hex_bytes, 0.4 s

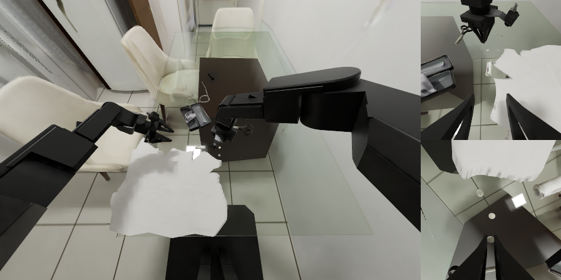R 59 563 326, -1 100 -2, -87 0 50, 9. L -176 486 308, 84 54 -4, -4 0 -100, 44. Base. Camera 609, 0 86 51, 100 0 0

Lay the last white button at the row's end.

7898FA8657F37D07D0F518008008008008008008E6800800803
